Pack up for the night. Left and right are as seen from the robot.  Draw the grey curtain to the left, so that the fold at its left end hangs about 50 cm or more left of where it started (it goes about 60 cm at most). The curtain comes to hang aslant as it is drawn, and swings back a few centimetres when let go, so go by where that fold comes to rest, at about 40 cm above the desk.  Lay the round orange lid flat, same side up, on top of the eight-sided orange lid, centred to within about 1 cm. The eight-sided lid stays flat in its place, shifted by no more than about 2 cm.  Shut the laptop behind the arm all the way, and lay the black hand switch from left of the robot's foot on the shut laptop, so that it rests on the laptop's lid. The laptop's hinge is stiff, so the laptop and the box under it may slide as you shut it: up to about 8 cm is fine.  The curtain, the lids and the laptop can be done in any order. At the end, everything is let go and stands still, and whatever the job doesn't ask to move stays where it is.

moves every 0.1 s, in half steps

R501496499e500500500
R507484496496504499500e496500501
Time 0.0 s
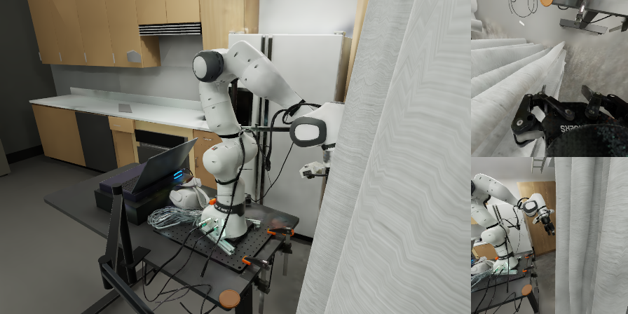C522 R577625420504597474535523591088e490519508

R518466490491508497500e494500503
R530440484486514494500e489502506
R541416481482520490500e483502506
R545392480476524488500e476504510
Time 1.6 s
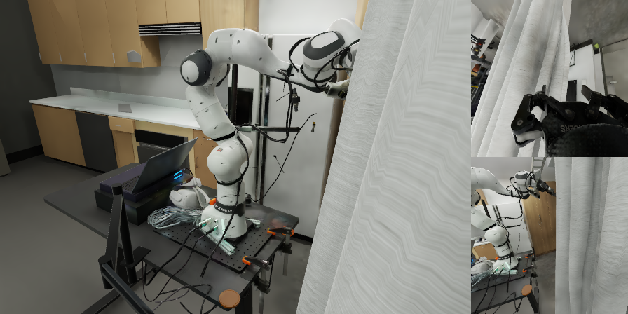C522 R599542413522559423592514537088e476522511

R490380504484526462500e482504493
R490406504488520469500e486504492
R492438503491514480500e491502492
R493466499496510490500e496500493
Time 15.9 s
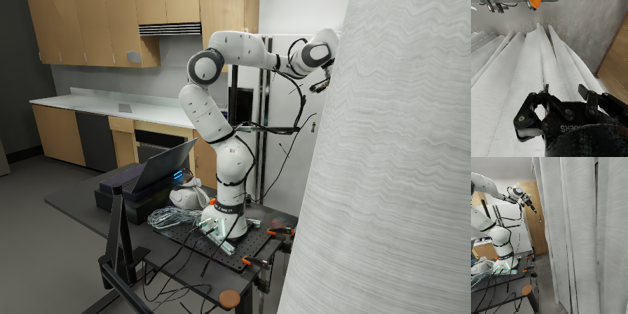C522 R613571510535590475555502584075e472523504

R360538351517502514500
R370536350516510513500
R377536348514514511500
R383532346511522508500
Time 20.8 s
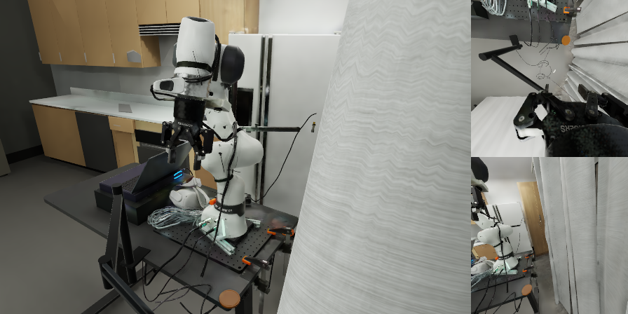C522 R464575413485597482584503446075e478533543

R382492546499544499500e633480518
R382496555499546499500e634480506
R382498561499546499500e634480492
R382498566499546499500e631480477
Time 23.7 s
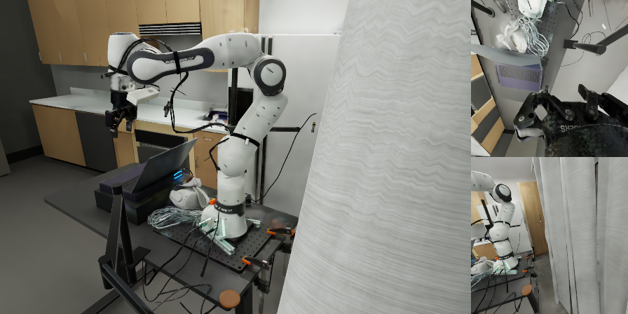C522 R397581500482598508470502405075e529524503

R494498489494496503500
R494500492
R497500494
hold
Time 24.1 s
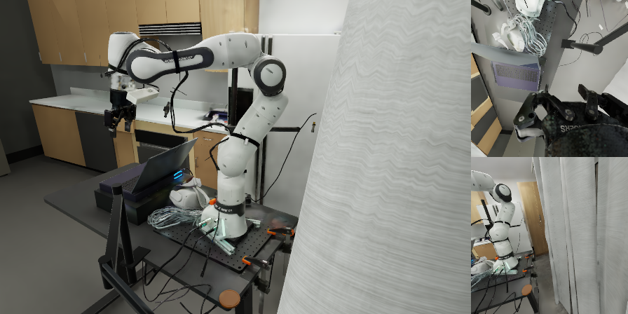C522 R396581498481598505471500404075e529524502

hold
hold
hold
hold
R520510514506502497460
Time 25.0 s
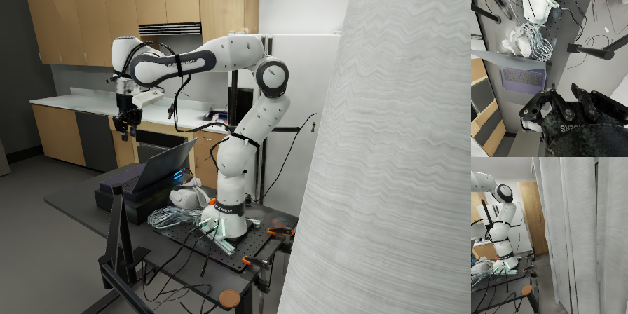C522 R404586505488599512468507406041e533526500

R665558617538524478460e603558512
R671562620537526480464
R671566620535526481474
R651574620531522486483
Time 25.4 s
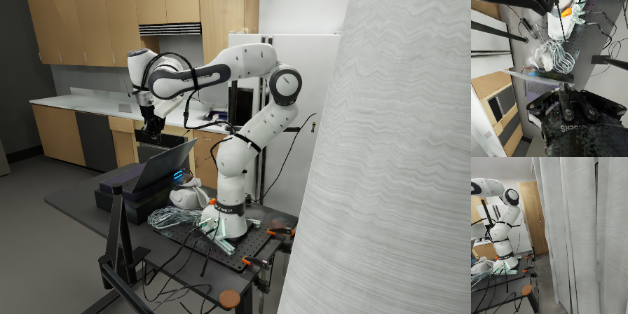C522 R426595522503596528461527412005e544532500

R631582620528520488492e589570523
R599592616520514494500e572560537
R573598608513510498500
R543598596509504503500
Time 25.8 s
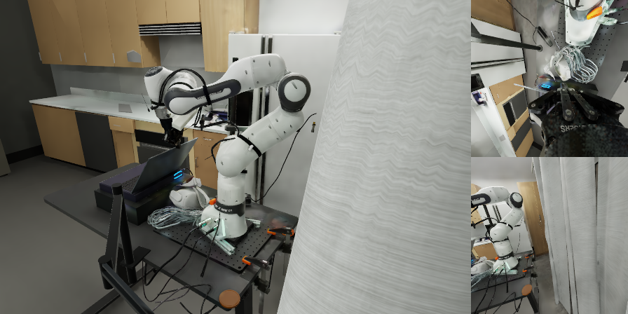C522 R441608540511593536457537418000e552538501

R522594589506502506500e523524551
R488562575506502506500e492496559
R460534561503502506500
R437496544504500504500
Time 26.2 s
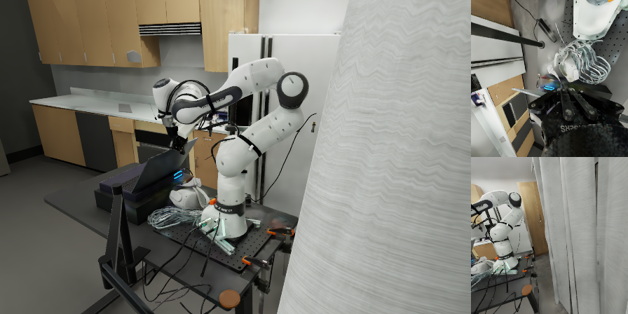C522 R441617550510593536456536418001e552538505

R425472539506502503500
R420456542506502500500e420446553
R417452545507504499500e414448550
R407448549507502501500
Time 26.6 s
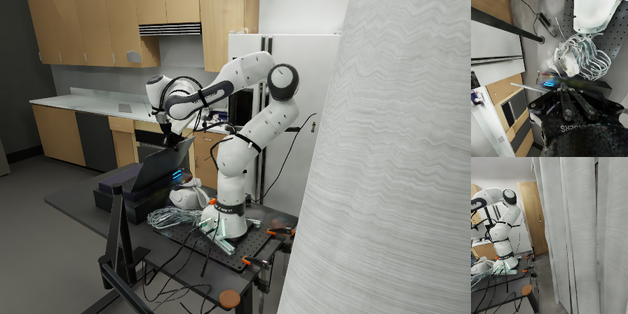C522 R434614554510593535457536417001e544533509

R400444553509502503500
R394446556509502503500
R390448558509502503500
R382456561507500504500
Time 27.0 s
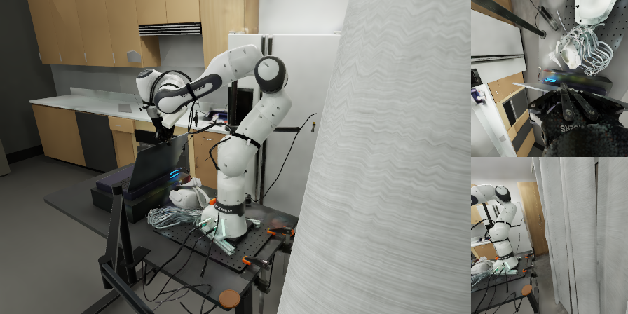C522 R425609559511593535456537418001e533527512

R373462561507498504500
R362478561506498503500
R356490561506498503500
R346510565
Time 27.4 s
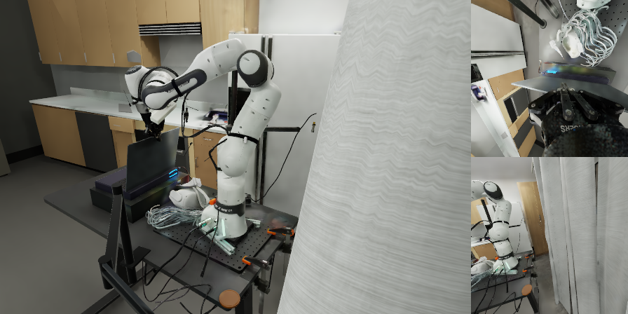C522 R411607566511593536455537419001e518522513

R339526569
R338542574
R341558577
R342568578508498500500
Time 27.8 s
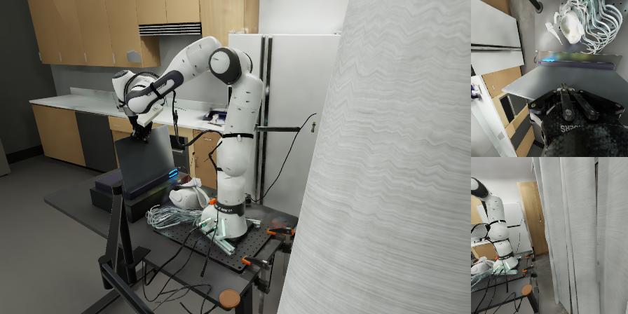C522 R391615575510593534455535418001e493520512

R347576576508498500500
R356590572508498500500
R368602566508498500500
R385614561510498498500
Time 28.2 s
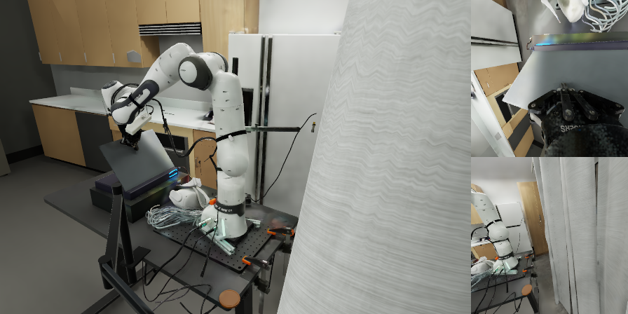C522 R377625582509593534455535418000e473523510

R402624552510498498500
R420626542508498497500
R437626533506498497500
R455612523
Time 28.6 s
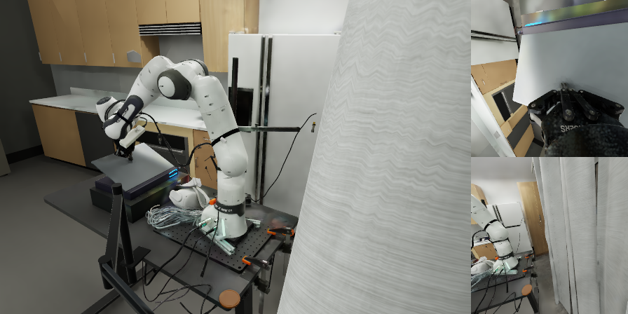C522 R366644588508593537455536419000e454532509

R468598516
R479580510
R485570507
R489556506
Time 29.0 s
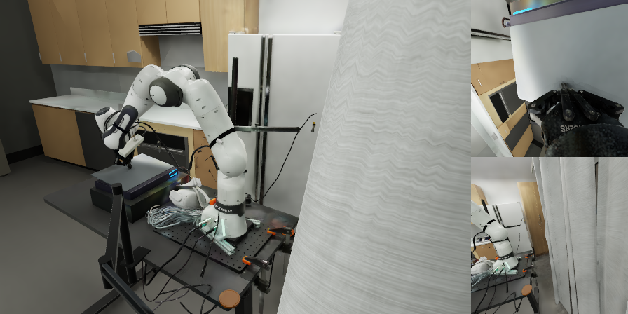C522 R364653589509592537455537419000e448536510

R490546504
R492542503
R493540501
R494542500
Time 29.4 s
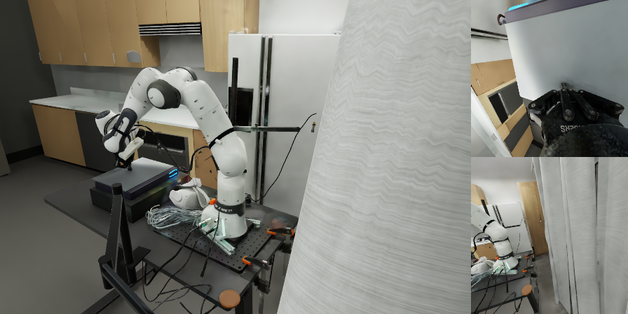C522 R363655590509592537455537419000e446538510

R500500500500500500500
R500500500
hold
R499500496
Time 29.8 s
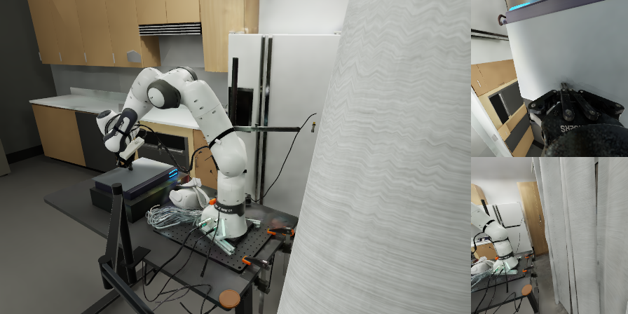C522 R364655591509592537454537419000e446538511

R496500493
R496500490
R496500490
R497456480500498500540
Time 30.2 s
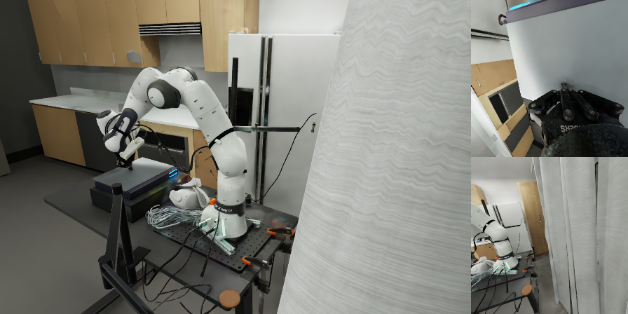C522 R364655591509593537454537419002e447537511

R503412472500498500540
R516374443499496499540
R535348422497494497540
R564352386493486499540
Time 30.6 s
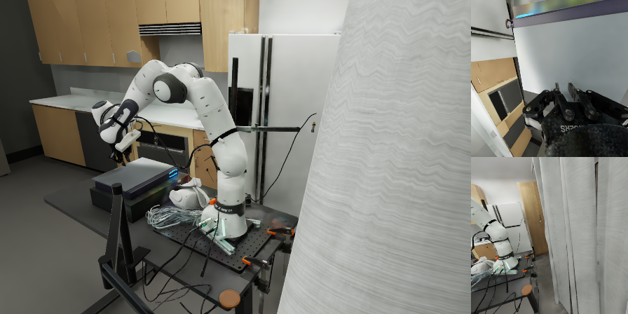C522 R362641583507593536457535417034e455532509

R591372359489478500540
R613396339483472500540
R624412328482468502540
R627416325479464502533
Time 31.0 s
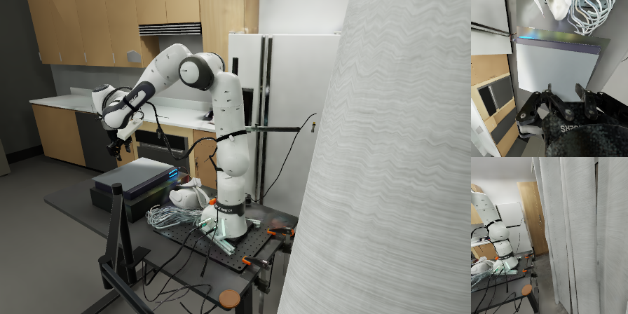C522 R371625560502596529468528409068e477522508

R627418325480464503525
R626418329480462503516
R624420333482462504507
R621424336483462503500
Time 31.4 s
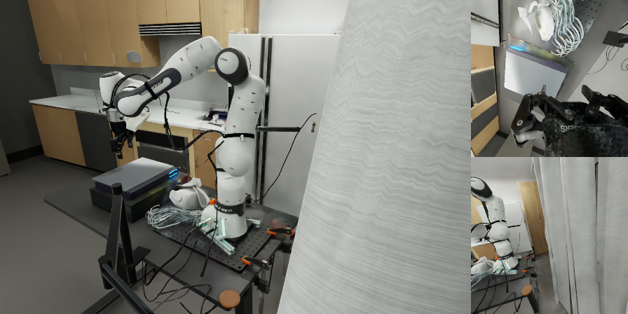C522 R385613534496598519486518403088e503519511

R621428336483462503500
R621436333483460500500
R621444333484458499500
R623458335489452497500
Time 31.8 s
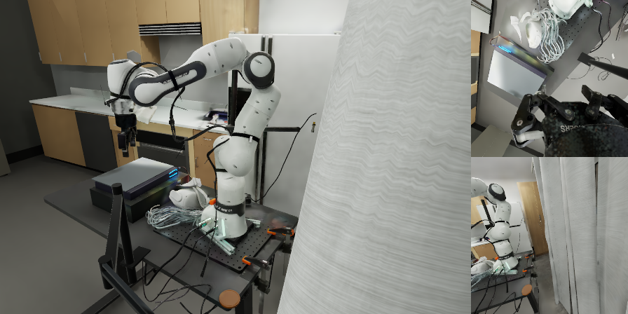C522 R399602508493599511507511401088e523523516

R624468339491448494500
R627484342499442493500
R627494345503440491500
R630508347507434490500e530528544
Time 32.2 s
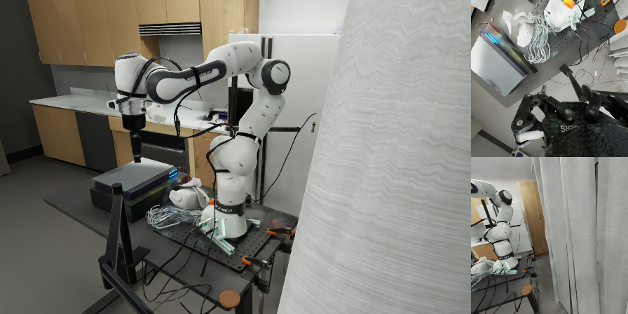C522 R416599481493599508537510408088e532528522

R629516352511432489500e509516537
R627528359518428487500
R626536363524424487500
R626550369527422487500
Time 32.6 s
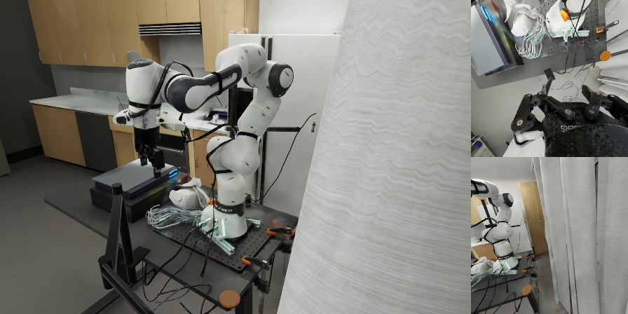C522 R435602457493599515570516430088e531529525

R625560373528422486500
R622576381530424484500
R621586388530424484500
R616602396528426486500
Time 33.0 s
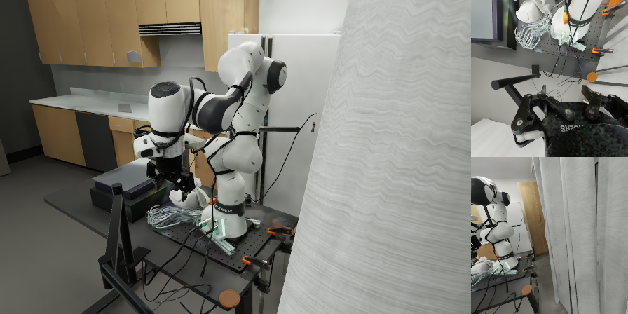C522 R455614438490596526593519468088e522524522

R614614401527428487500
R612628414527432487500
R612638425525436488500
R607648440523442488500
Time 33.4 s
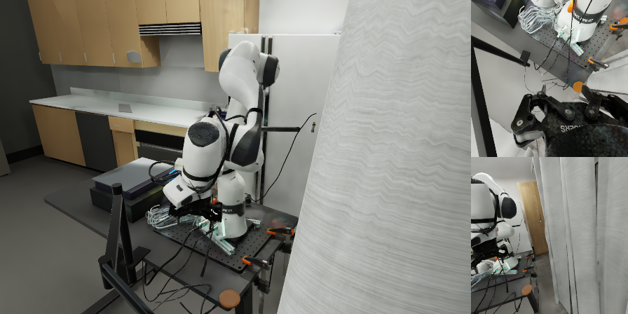C522 R474633425484593534599515505088e513520508

R603656449521444490500
R596660459523446491500
R593664462523446494500
R589660464521448496500
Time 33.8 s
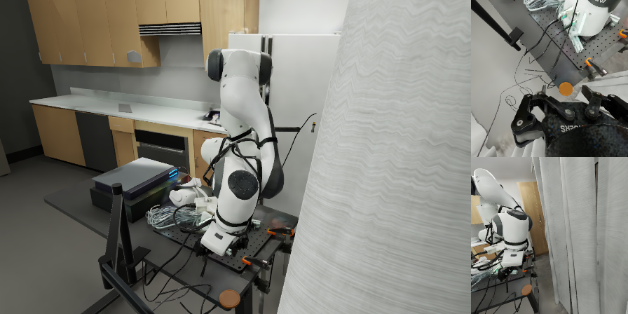C522 R490656420478590538593507536088e505520488

R589654458518452496500
R575628458514462497500
R560606461511472500500
R531566469507484501500
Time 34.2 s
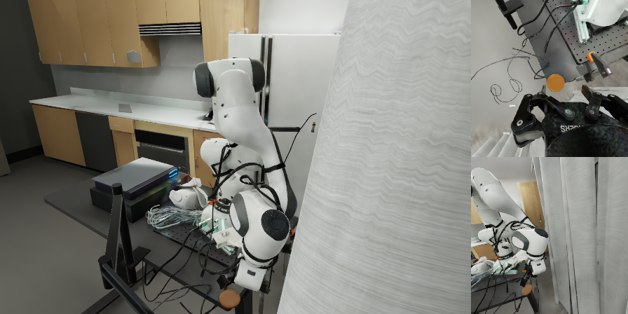C522 R503675418474588540583499555088e497526467

R511536474501494504500
R496512479499498507500
R487500482496500510500
R484496487496500510500
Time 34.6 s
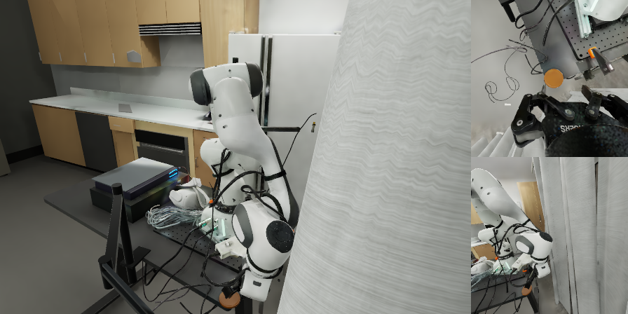C522 R505679416475588541582497557088e496529461

R484494490496502510500
R487496493497502509500
R489496497499502507500
R492496500
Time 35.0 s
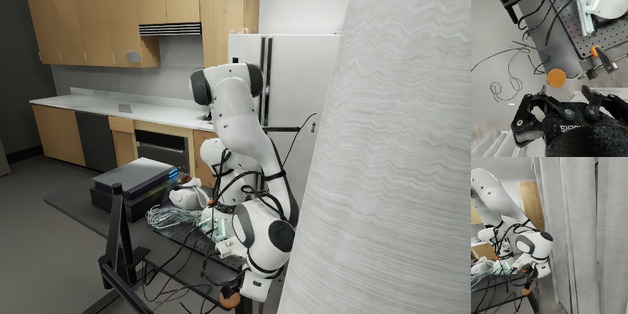C522 R504678414472588539582501557088e496529461

R494496503
R497496503
hold
hold
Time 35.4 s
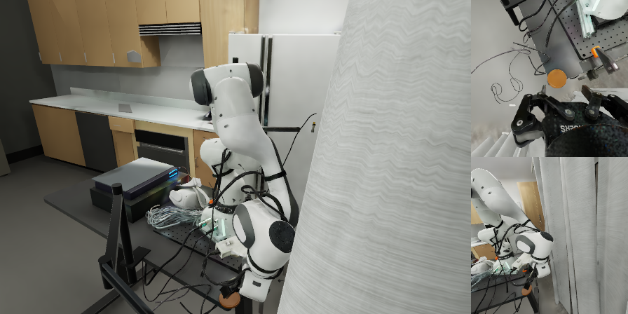C522 R503678415471587540582501557088e496529461

hold
hold
R492510506490498493500
R485522510481498487500
R473540521469498478500
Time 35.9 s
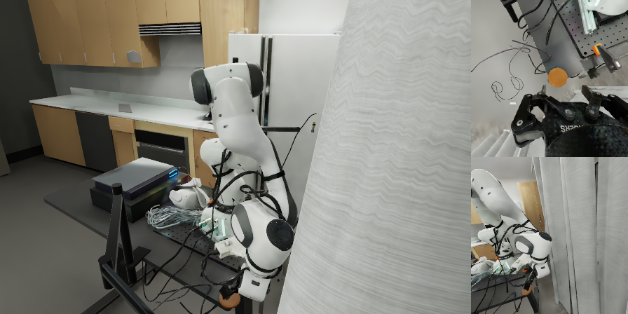C522 R503680414474590536583502556088e496528462

R461552534459498471500
R458556540463498472500
R459554541470496479500
R473552533480496486500
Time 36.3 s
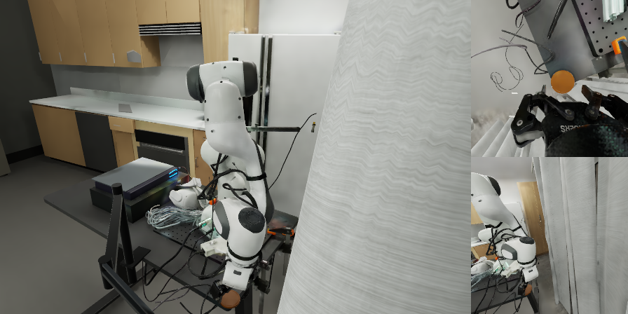C522 R497689418484596520583502556088e493527464

R489552523489496492500
R503540514494500492500
R513530507496502493500
R516518501497502494500
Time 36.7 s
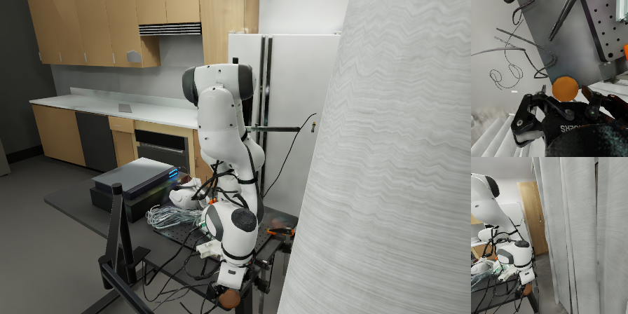C522 R495693420485597518582502557088e490529462

R513510498
R511508497
R510506496
R507506499
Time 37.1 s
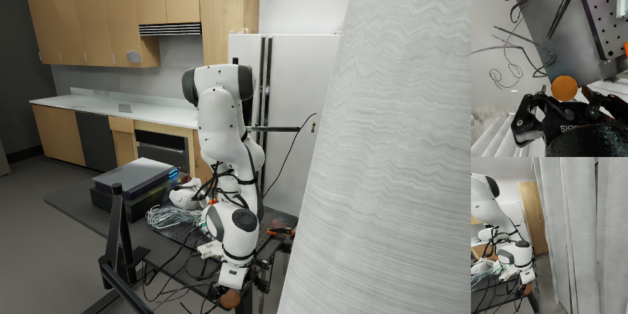C522 R496694420486598517582502557088e490529461

R506506500
R503504503
hold
hold
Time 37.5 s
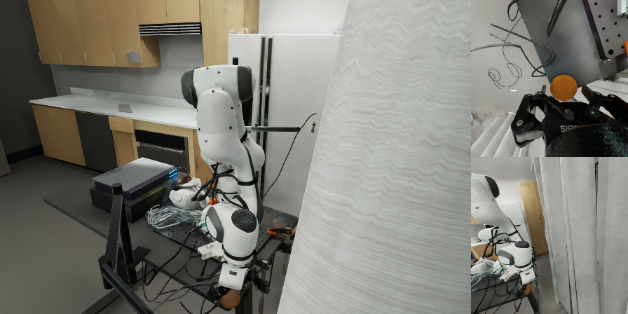C522 R497695420487598517583502556088e490530461

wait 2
R497498503507500504500
R496498504514500508500
R494498506520500514500
R500498503526500517500
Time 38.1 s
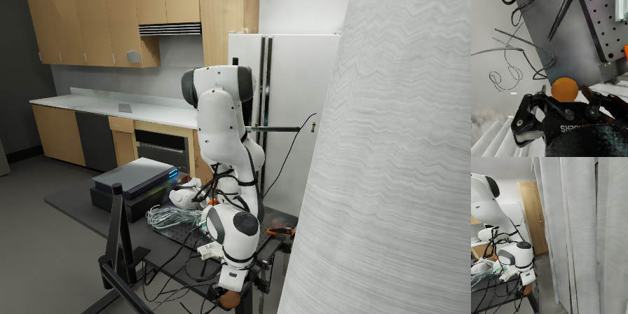C522 R494694421481596523582503557088e490530460

R506498500520500511500
R513498498514502506500
R511500500509504503500
R509498503507504501500
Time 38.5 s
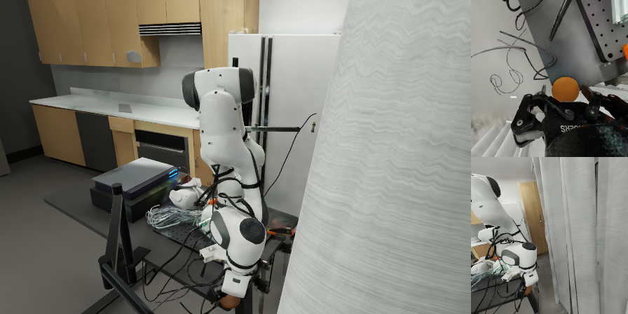C522 R495695421479594525582503558088e490531458

R507498504507504501500
R509496503507502501500
R510496501
R508498500
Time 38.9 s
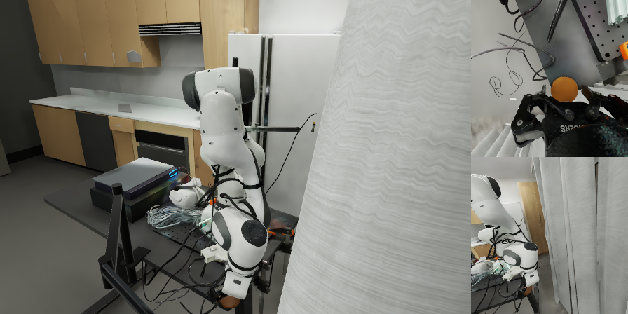C522 R496694421478594528583502556088e491531458

hold
hold
hold
hold
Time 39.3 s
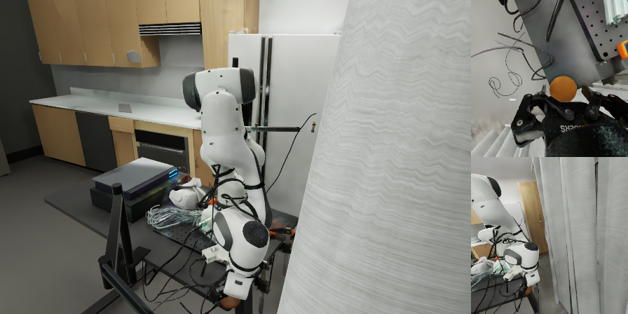C522 R496694421478593529583502556088e491531457

hold
hold
hold
hold
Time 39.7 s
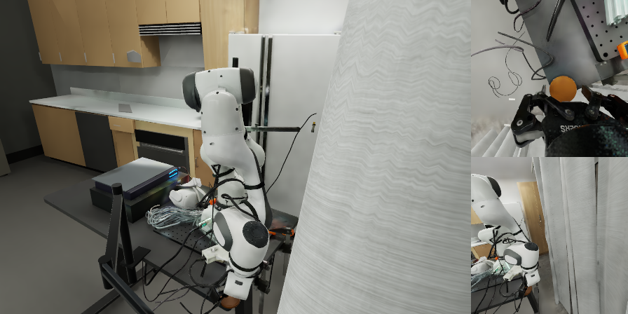C522 R496694421479593529582501557088e491531457

hold
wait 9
R500498500500500500460
R500498500500500500460
R500500500500500500460
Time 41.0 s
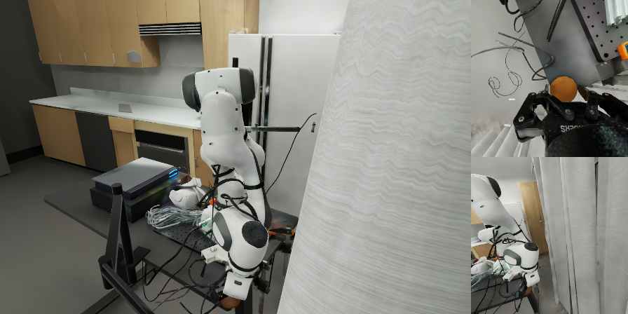C522 R496694421479593529582501557068e491531457

R500500500500500500460
R500500500500500500460
R500500500500500500460
R500500500500500500460
